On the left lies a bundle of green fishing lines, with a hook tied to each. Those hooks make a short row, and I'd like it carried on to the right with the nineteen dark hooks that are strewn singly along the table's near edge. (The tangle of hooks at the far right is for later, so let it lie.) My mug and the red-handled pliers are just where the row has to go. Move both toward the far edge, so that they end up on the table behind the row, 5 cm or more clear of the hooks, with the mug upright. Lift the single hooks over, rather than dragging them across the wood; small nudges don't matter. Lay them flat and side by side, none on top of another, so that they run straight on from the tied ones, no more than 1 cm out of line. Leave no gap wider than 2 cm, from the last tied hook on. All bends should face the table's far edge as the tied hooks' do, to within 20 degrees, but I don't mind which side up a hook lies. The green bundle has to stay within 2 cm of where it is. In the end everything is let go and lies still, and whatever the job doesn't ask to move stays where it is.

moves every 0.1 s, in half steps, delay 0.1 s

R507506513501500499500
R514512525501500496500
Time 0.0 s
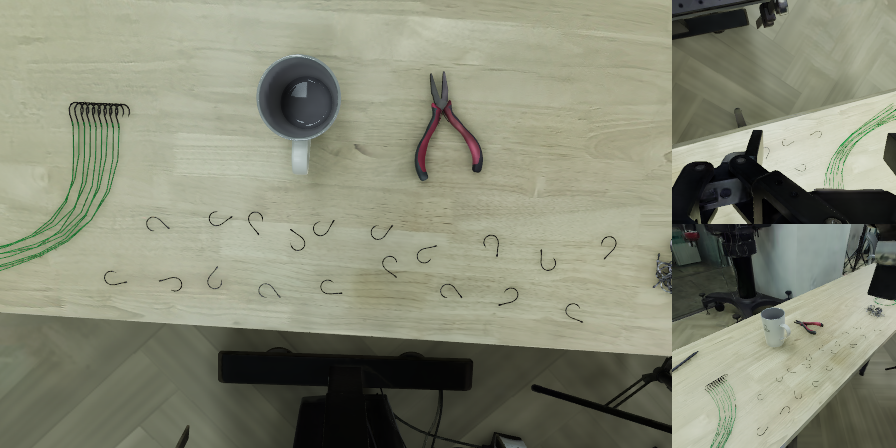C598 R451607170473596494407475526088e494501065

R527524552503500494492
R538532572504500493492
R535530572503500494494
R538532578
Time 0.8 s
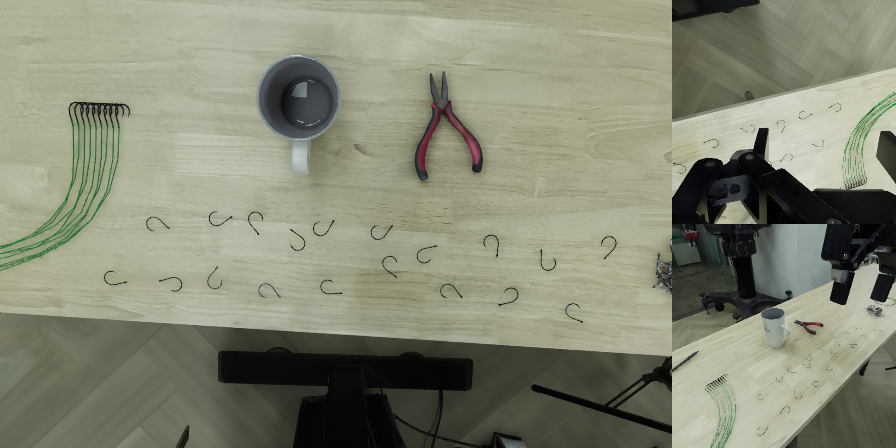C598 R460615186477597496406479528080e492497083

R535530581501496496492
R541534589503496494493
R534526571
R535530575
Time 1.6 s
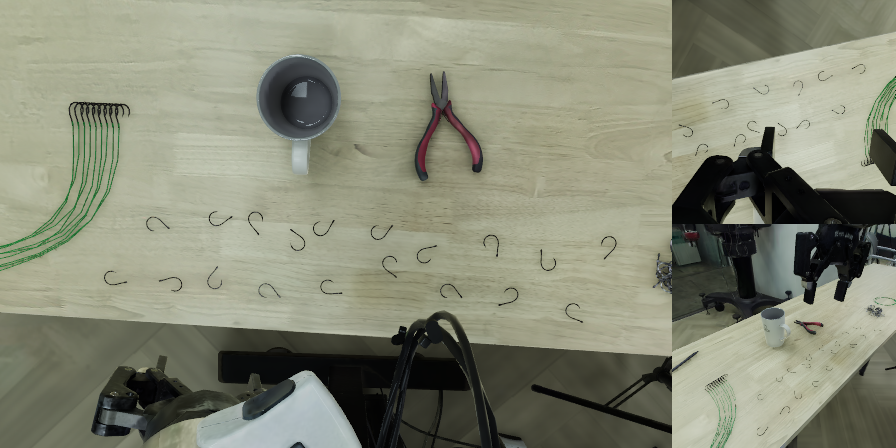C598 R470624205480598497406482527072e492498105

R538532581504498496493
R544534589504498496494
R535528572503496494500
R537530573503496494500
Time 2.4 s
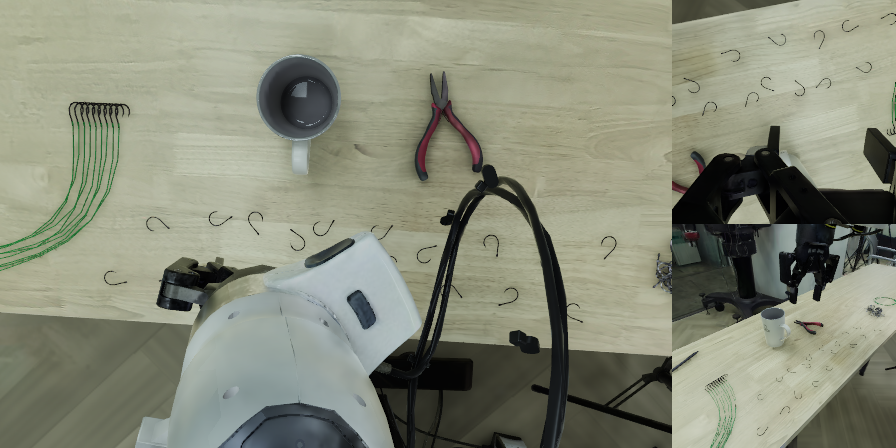C598 R479633223484599498405485528065e493504124

R541532581504496496492
R545536590504496493494
R537528573503498494500
R537532576503498494500
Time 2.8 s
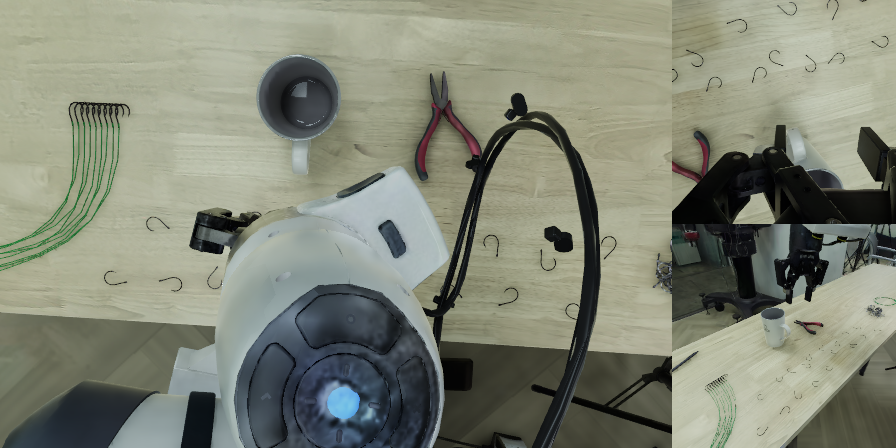C598 R484637233485599499405486527057e494508133

R540534579503498494500
R543536585503498494500
R544538586503498494492
R541540581503496494492
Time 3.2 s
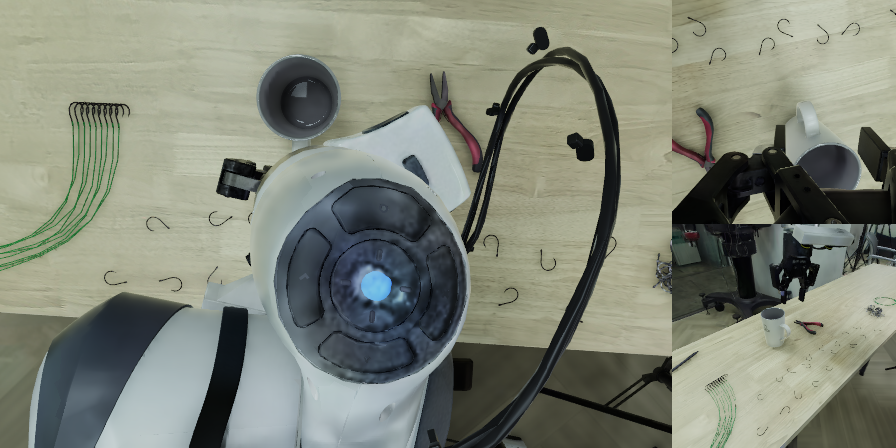C598 R489642242487599500405488528056e495514141

R537536571503496494494
R528524554501496496500
R523520545501496496500
R521516538503496494500
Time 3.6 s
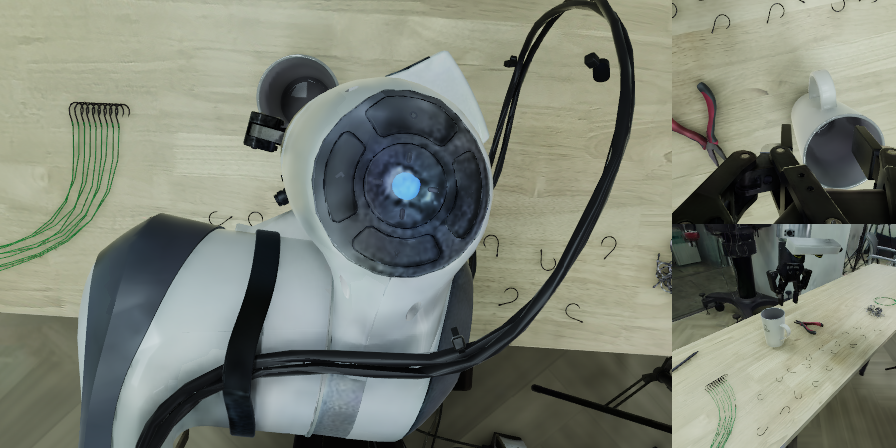C598 R493648250489599501405489528050e496519148

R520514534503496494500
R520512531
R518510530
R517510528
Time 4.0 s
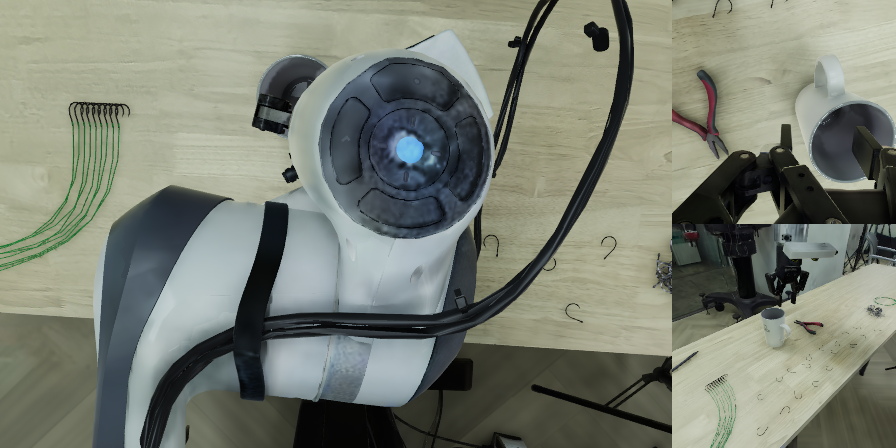C598 R494650253490599501404490527050e496522151

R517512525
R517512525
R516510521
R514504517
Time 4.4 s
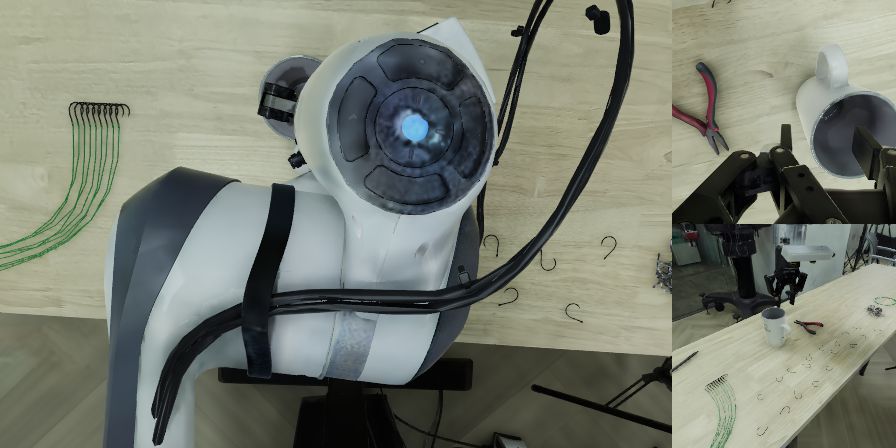C598 R495652255490599501404490527050e496524152

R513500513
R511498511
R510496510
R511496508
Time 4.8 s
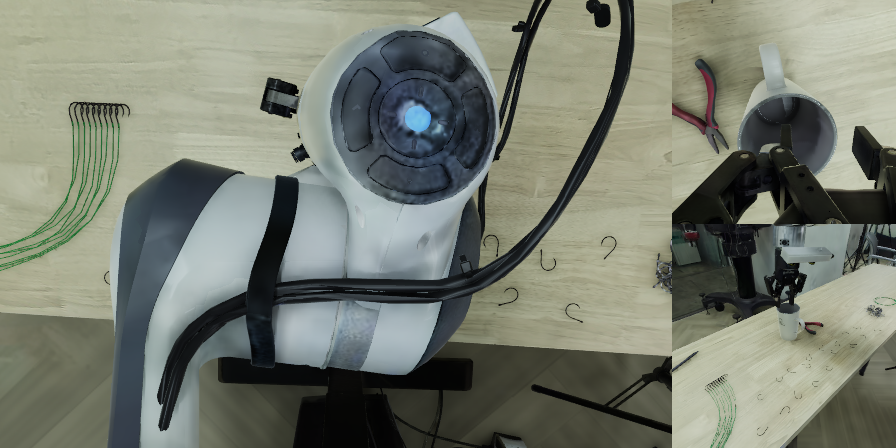C598 R495652256490600501404490527050e496525153

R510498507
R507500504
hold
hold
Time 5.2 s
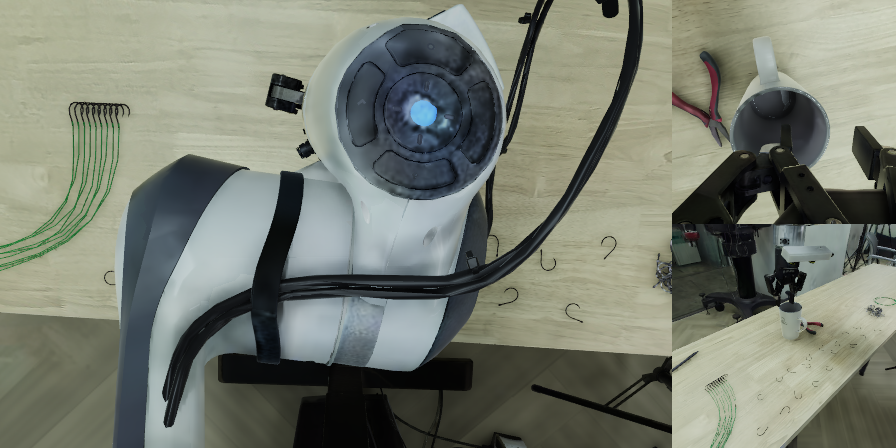C598 R497652257491600502404491526050e497525153

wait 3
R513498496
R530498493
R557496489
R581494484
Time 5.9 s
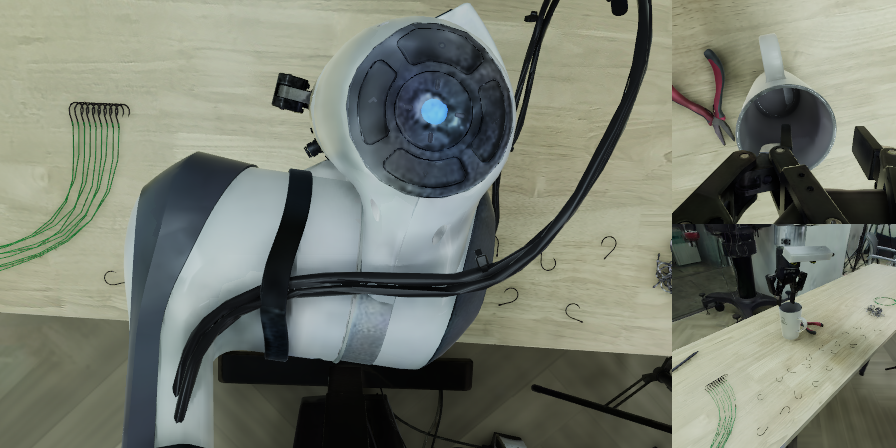C598 R500652257491600502404491526050e498525153

R569494484
R562508483
R548518483
R534522483
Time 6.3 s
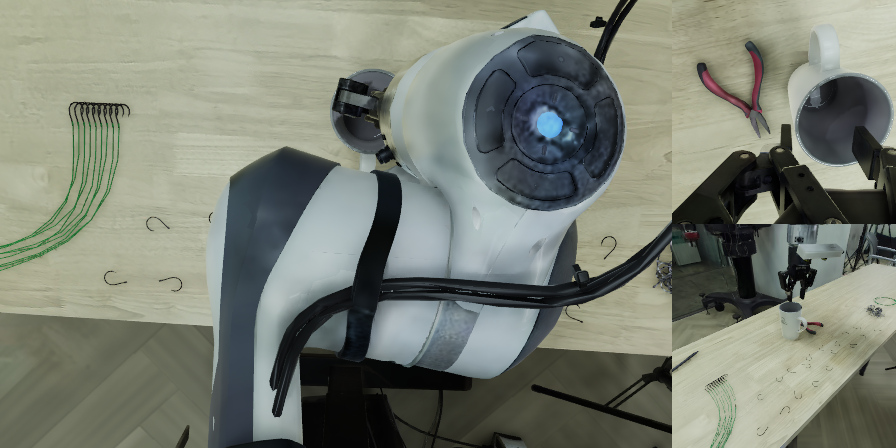C598 R512653255492600502404492526050e502526153

R517532489
R503536494
R493536499
R490532504
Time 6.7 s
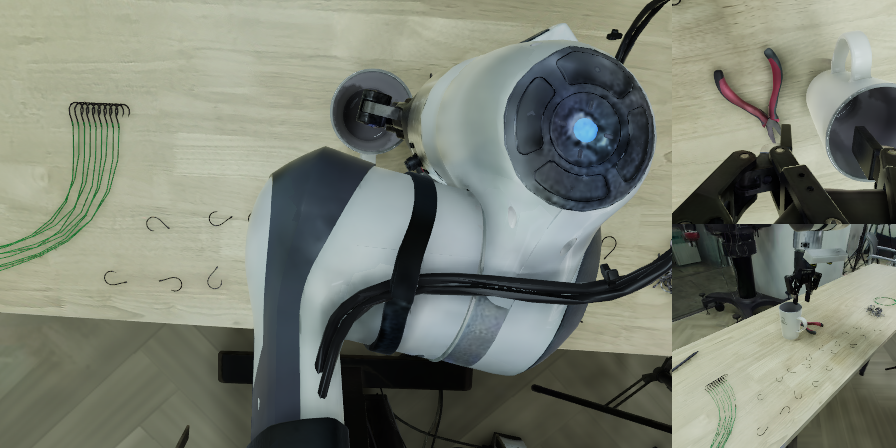C598 R515658253492600500404492525050e503527154

R492522508
R490518510
R489516511
R489518511
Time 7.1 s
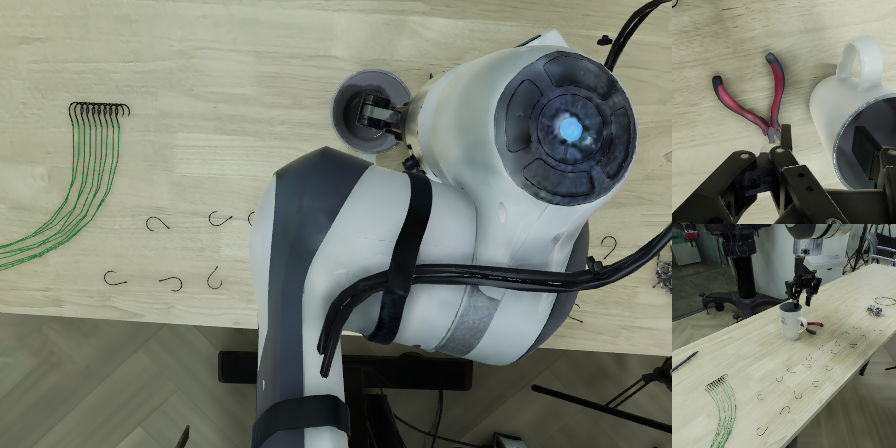C598 R515661253492600499404493525050e503529156

R489516511
R489514511504502501500
R489512511504502501500
R489508511506502503500
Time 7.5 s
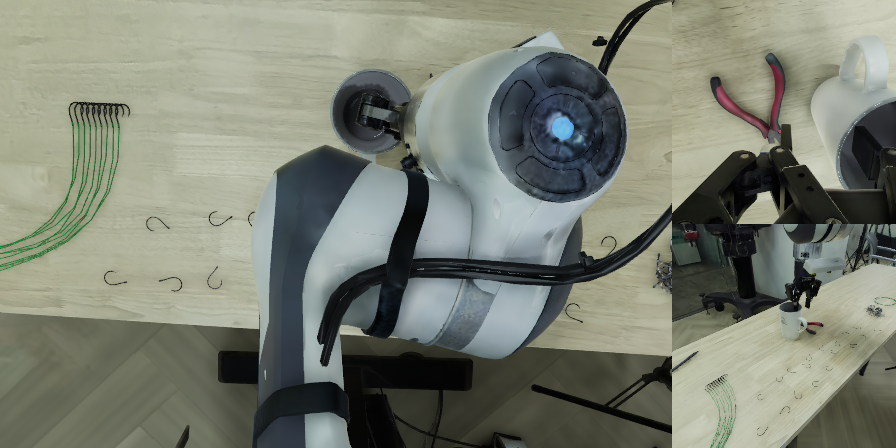C598 R515663253492600499404493525050e503530157

R490506510506504503500
R490504510506504503460
R489504508506504503460
R489504508504504501460
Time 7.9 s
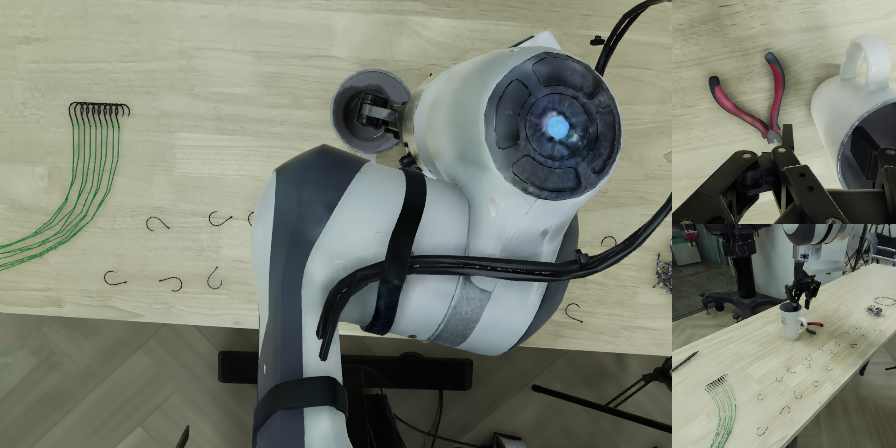C598 R515664253492600500404493525038e503531157

R489502508504504501462
R489502506503502503472
R492502503503502503482
R497500500501502501491
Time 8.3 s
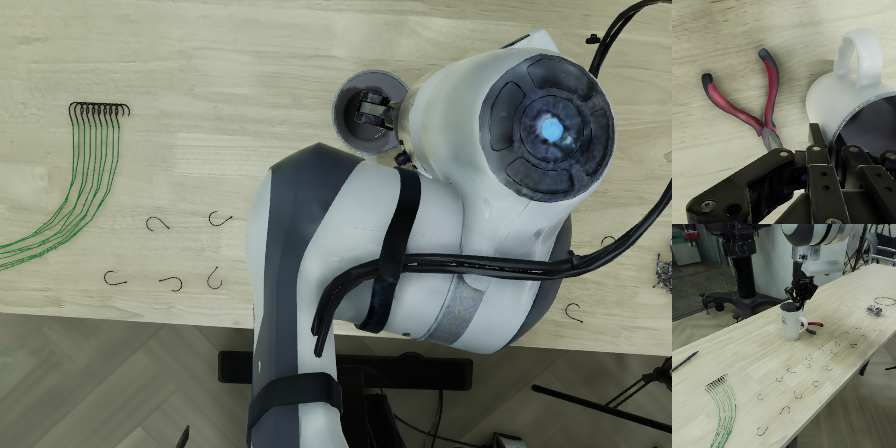C598 R513664254491600501404491526006e503531157

R501500499500500500494
R501500499500500500494
R501500499500500500494
R500484500
R499470504
R487460530
R476452555
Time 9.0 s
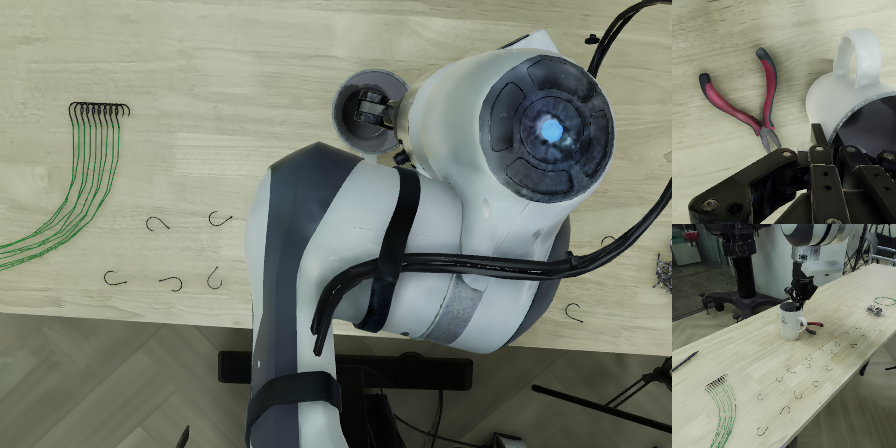C598 R513663255491600502404491526006e503531157

R473452561
R468462572
R466476579
R466484591
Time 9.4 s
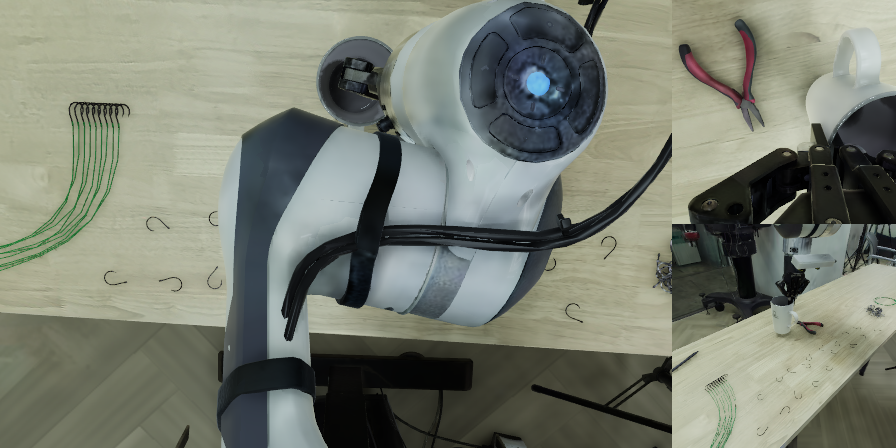C598 R508658264491599504404490525006e501534159

R477490571
R479492575
R477490579494502497494
R475486588494502497494
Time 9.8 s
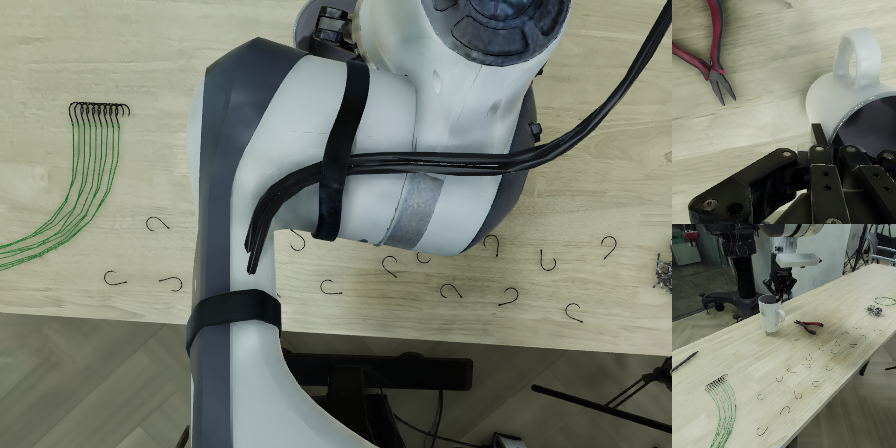C598 R503659274490599503404489526006e499543164

R473488595496502496494
R476492592496502496494
R482494581496502493494
R489500571496502493494
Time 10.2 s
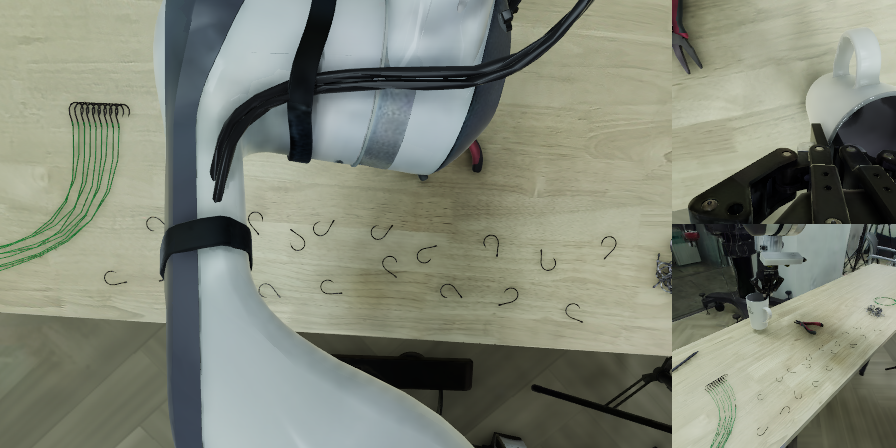C598 R497659286488599503404488526006e498557169

R494502559496502493494
R499502549497502494494
R503498542499502493494e497650508
R507490538503502492494
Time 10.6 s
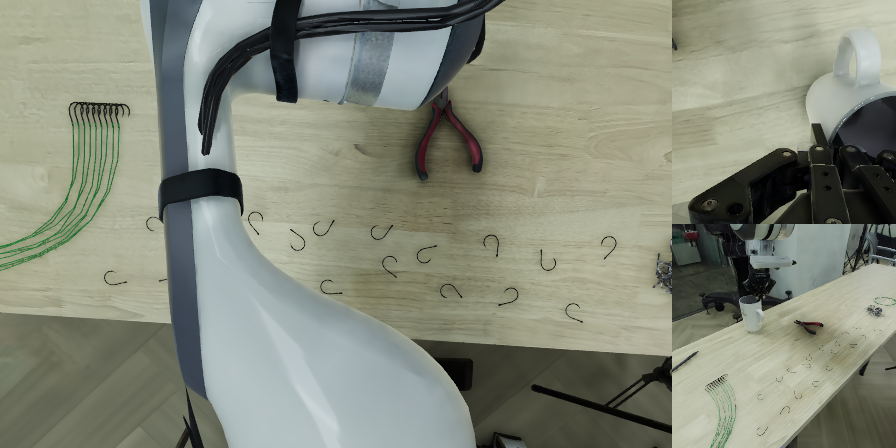C598 R495663292488599501404488525006e497573172

R509488523500502492494
R507492507501502493494
R508490500499502493494
R510486496496504493494
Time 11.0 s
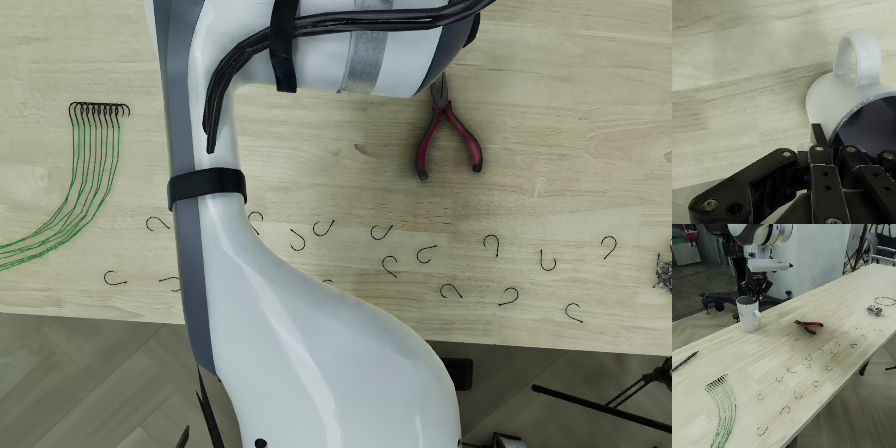C598 R495664296488599505404487525006e497583173

R511486494496504493494
R510486493496504493494
R511486492496502493494
R511486492496502493494
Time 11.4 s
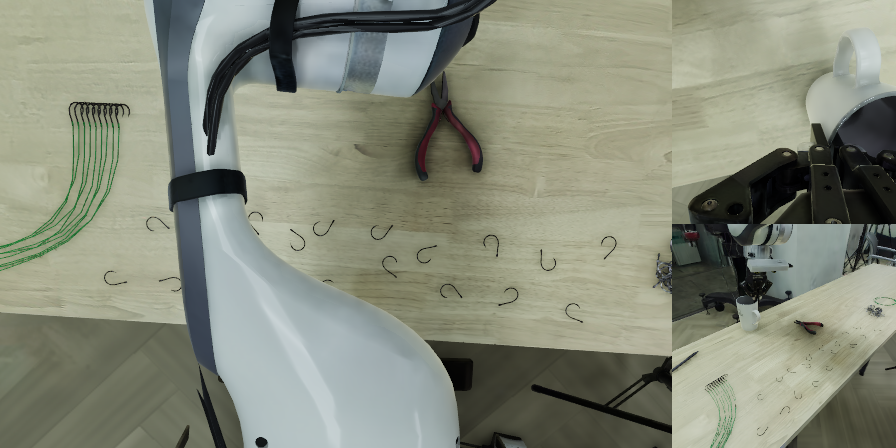C598 R495664296489599505404488525006e497584172

R510486493496502493494
R507488496
R504492499
hold
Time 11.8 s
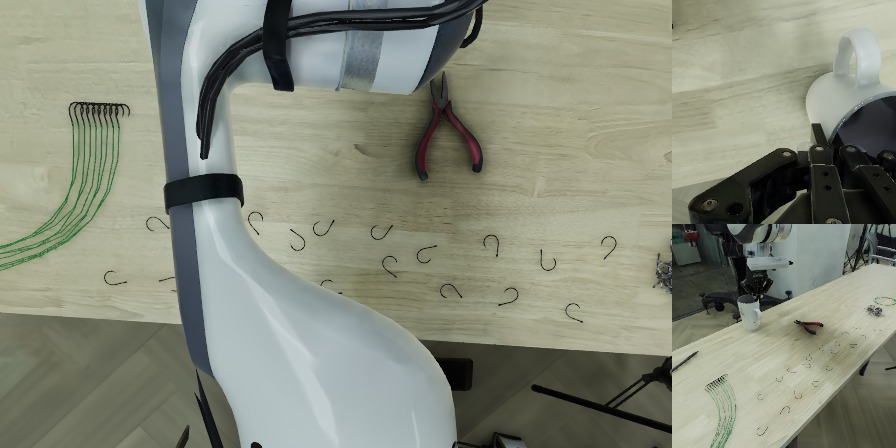C598 R496662295492600503404491526006e497585172

hold
hold
hold
hold
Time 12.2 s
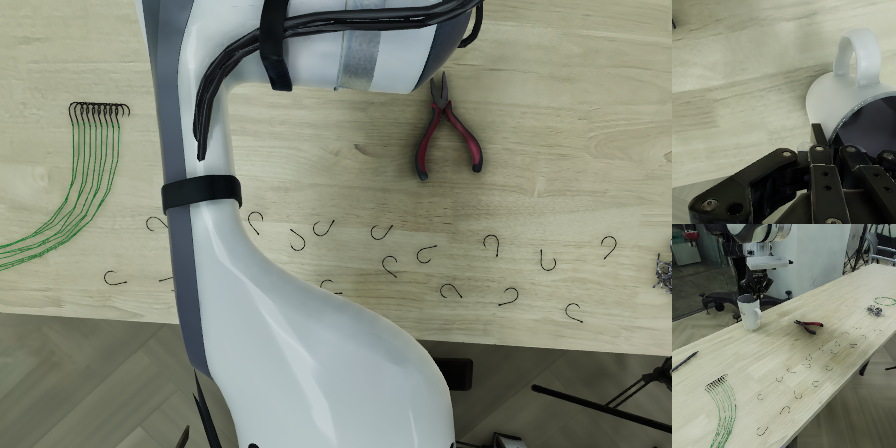C598 R496662295492600503404491526006e497585172

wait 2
R500500494
R500500489
R499502484499500501494
R499504482e499406501
R497500477496500501494
R496498476e497426500
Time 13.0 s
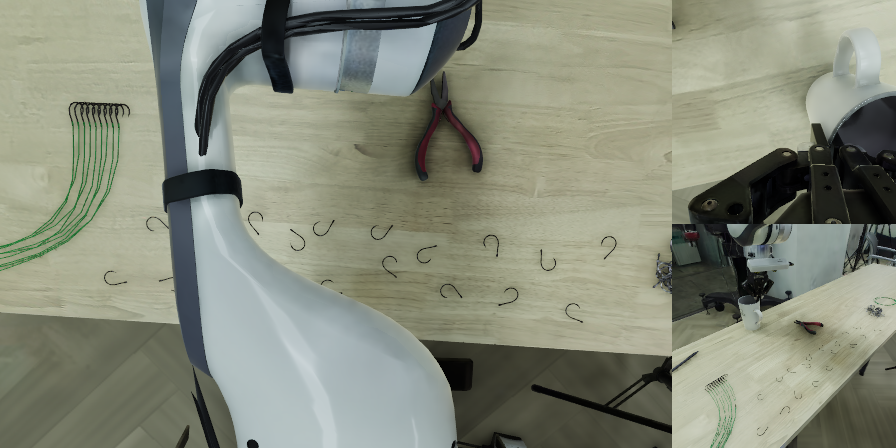C598 R497664294492600503404492527006e497581173

R494498480
R494500486
R496500490
R494500492
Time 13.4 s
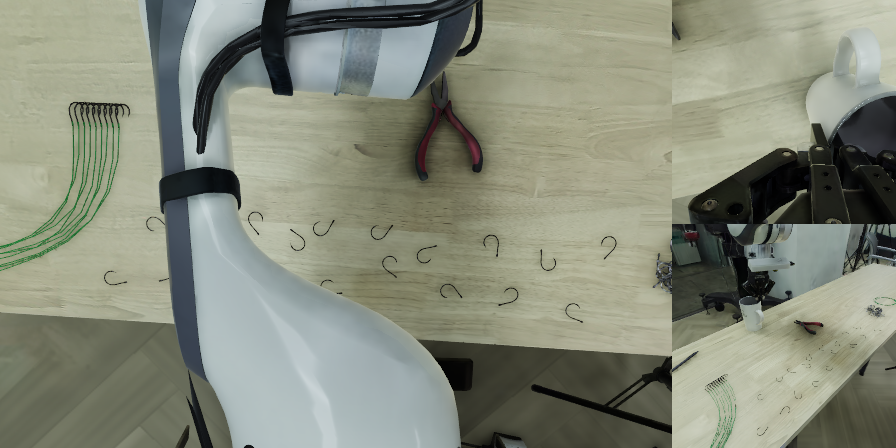C598 R497664293492600501404492527006e497578173

R496500493
R496500493
R496504487
R496514482
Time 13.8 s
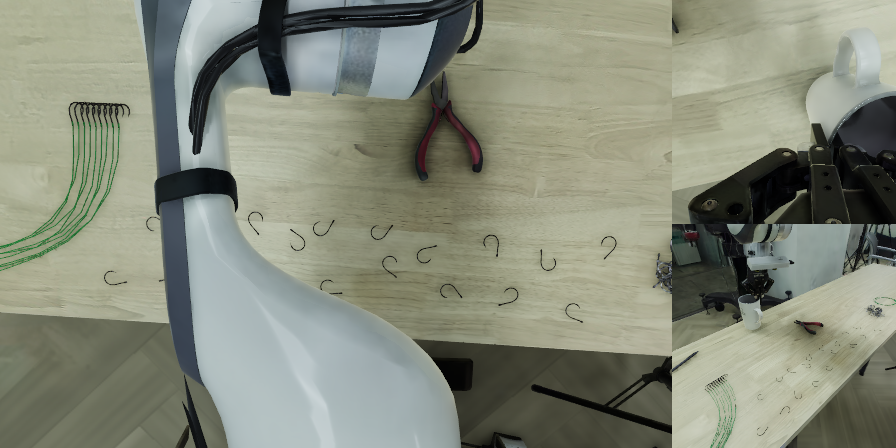C598 R496661295492600504404492527006e496576173

R497524477494498503494
R497530477494498503494
R500528483
R499518490
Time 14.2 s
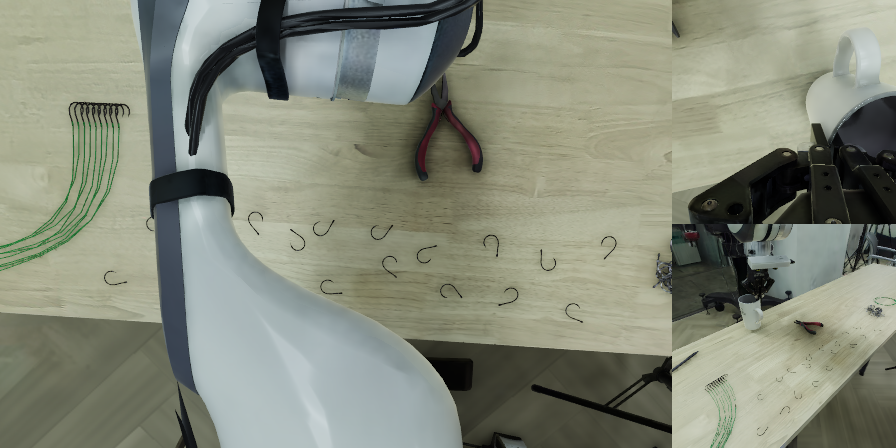C598 R496663292492600502404491527006e496572173

R500506497
hold
hold
R499500501500500500534
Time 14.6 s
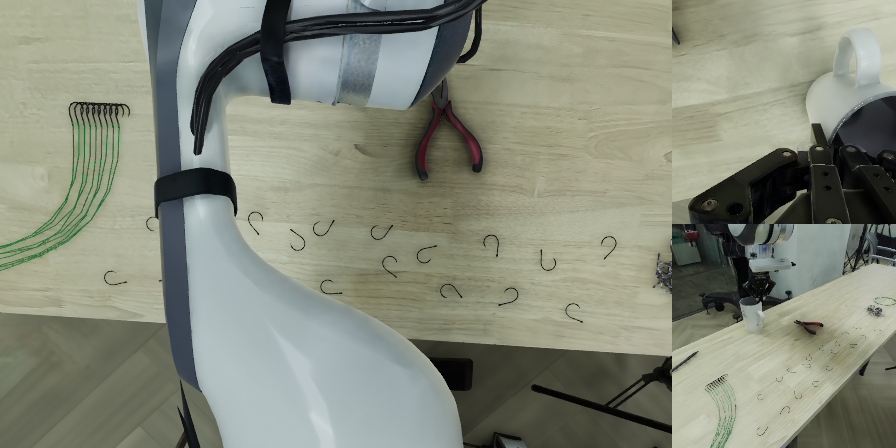C598 R496664292491600502404491527006e496572172

R499500501500500500534
R500500503500500500533
R500504500499500499524
R503490497499500499515
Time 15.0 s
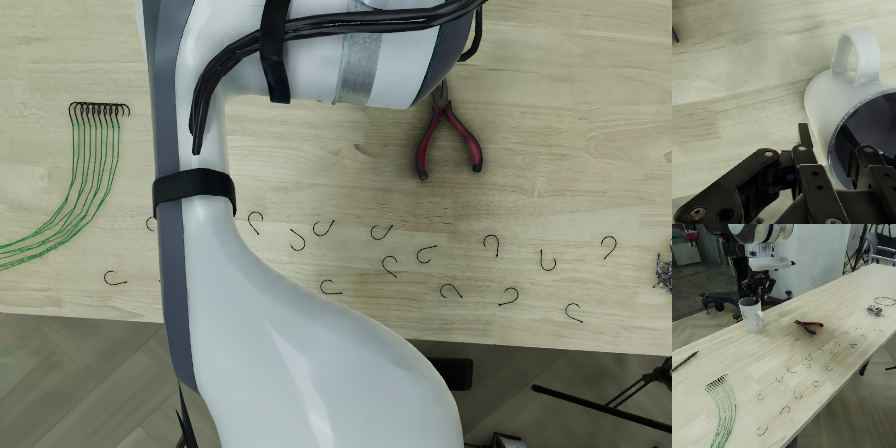C598 R496663292491600502404491527034e496571172

R504476496499500499506
R516444484
R528420472
R544428448504494499500
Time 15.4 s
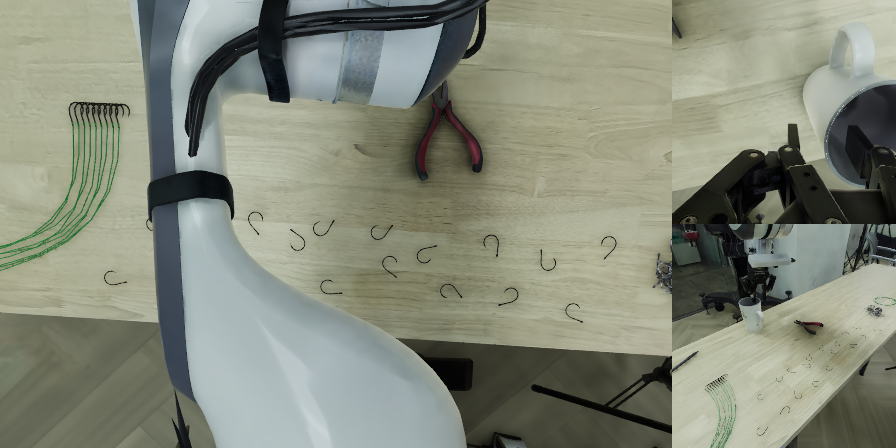C598 R497657292492600503404491527040e497566171

R556448426510488499500
R562472407513482499500
R558516380508480497505
R531554373497486500505
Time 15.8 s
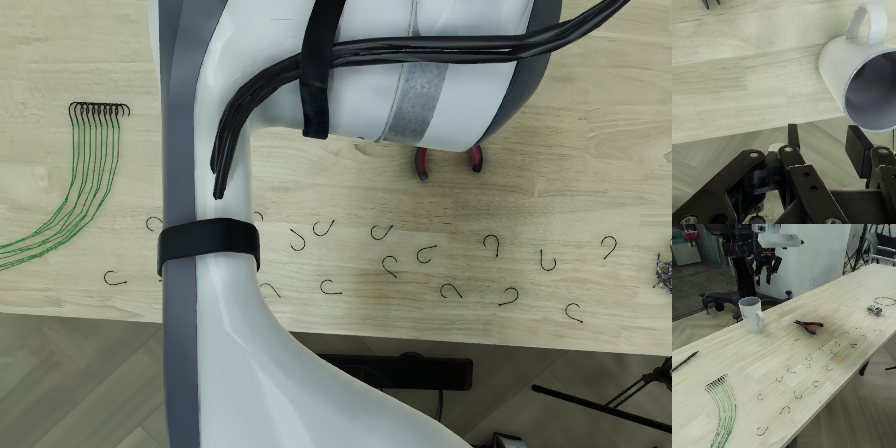C598 R508642293494598517402491519040e499549167

R503578381489492503505
R503574401497488500500
R514550424510484499500
R514524446511486500500
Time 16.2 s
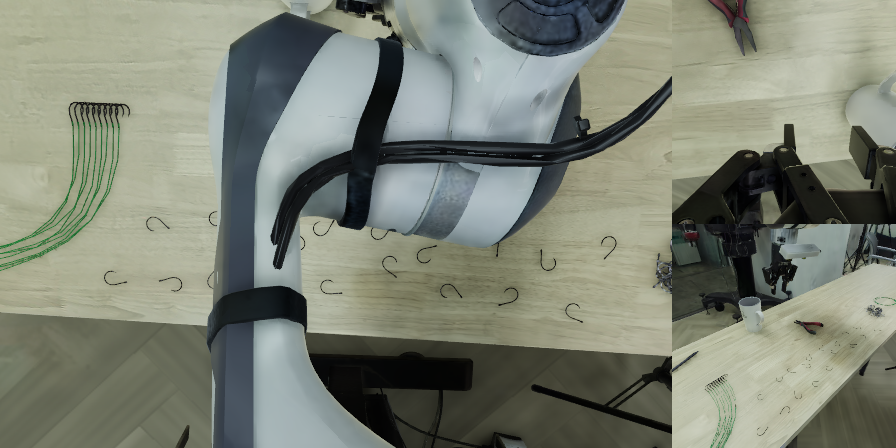C598 R512655278494599513401492513046e501539162

R521526445514486500500
R524532448517484500500
R527546445520480497500
R516538456516484499500
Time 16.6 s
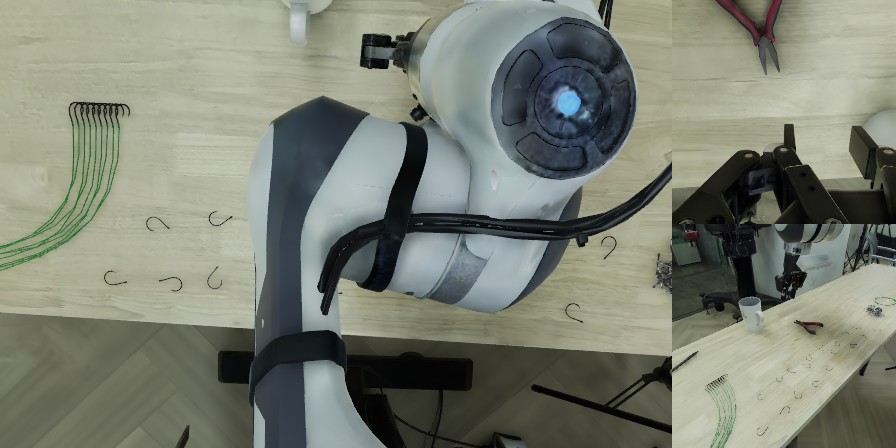C598 R518661270494598520400493506046e505535159

R517542458517484497506
R516544462518482496506
R518546462518482496500
R513536470516486499500
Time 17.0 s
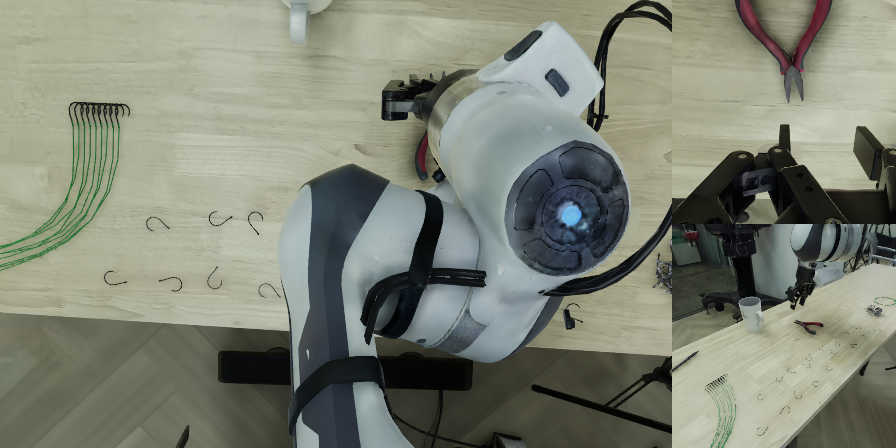C598 R523669262495596527400496497052e510534158

R510534482517486497500
R506532492517486497500
R503534497517486497500
R501532501514488497500
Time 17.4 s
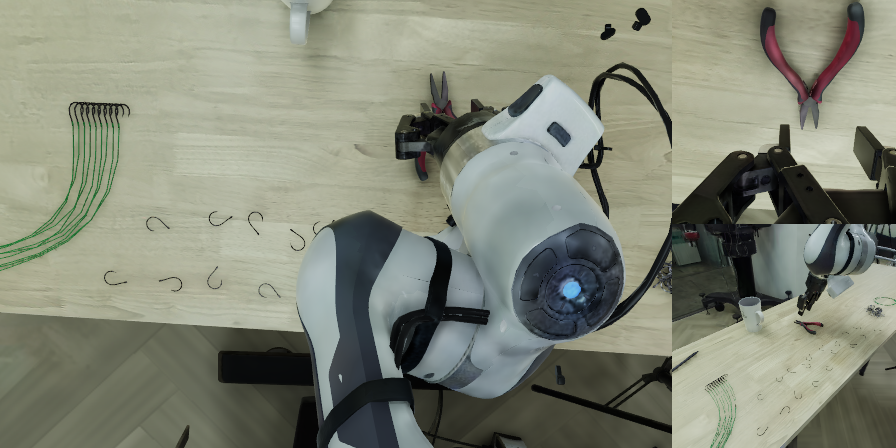C598 R526674257496594532400499491052e515535157

R500528506514488497500
R497520511513490499500
R494520517508494500500
R494520520507496501500
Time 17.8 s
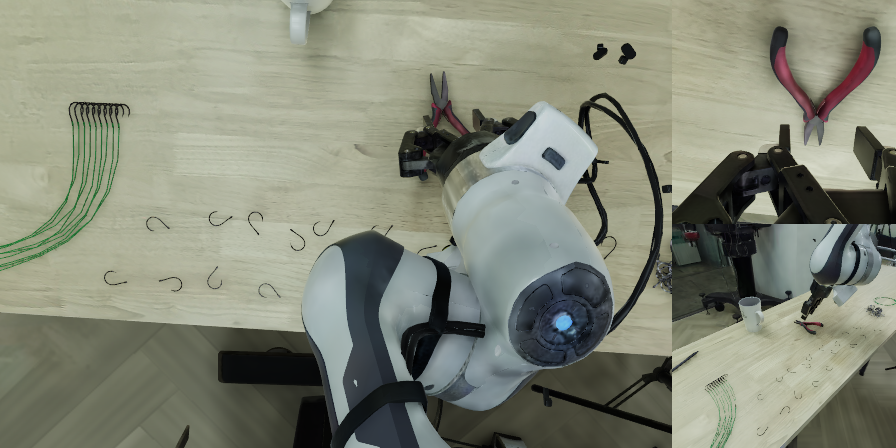C598 R527677255496593536401501487052e518537157

R493520521506496500500
R492522523506496500500
R493518524506496500500
R494514525506498500500
